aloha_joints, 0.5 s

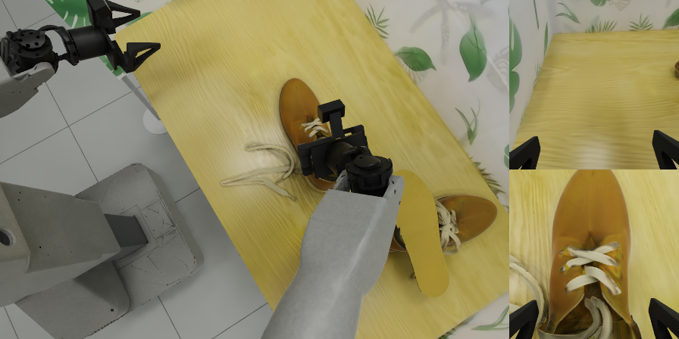R joints -49 -43 68 77 -22 -26 51, 654 -138 92, 13 55 -82, 98 -22 0, 89. L joints -31 3 3 -126 3 27 1, 446 250 145, 93 1 -37, 1 -100 0, 89. Torso joints -275. Base. Camera 436 -224 753, 9 16 -98, 86 -51 0
[-0.536, 0.049, 0.060, -2.194, 0.059, 0.470, 0.017, 0.99, -0.863, -0.745, 1.181, 1.340, -0.379, -0.445, 0.885, 0.99, -0.275, 0.000, 0.000, 0.000]

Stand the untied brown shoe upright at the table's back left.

[-0.536, 0.049, 0.060, -2.194, 0.059, 0.470, 0.017, 0.98, -0.826, -0.715, 1.163, 1.303, -0.345, -0.422, 0.882, 0.99, -0.275, 0.000, 0.000, 0.000]
